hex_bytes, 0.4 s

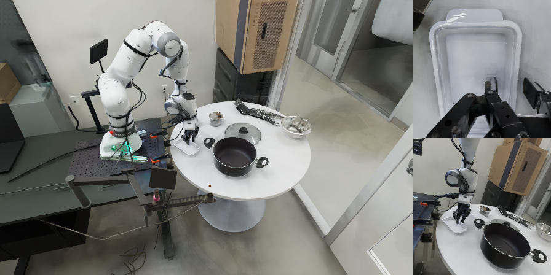R -100 1001 1066, 0 100 0, 68 0 73, 36. Camera 1022, 0 67 74, 100 0 0

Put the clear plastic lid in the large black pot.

8007FF7FC8008008008DE
